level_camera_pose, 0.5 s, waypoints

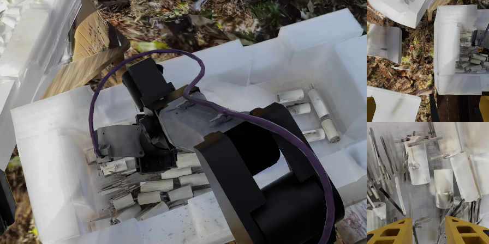R -69 845 329, -30 95 10, -15 -15 98, 27. L -246 509 139, -14 88 45, 94 -2 34, 93. Camera 887, 0 91 42, 100 0 0
R483711332470595510485485598027 L439627285486588545594498534093

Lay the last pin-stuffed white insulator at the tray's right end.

R480711335468594514487481597027
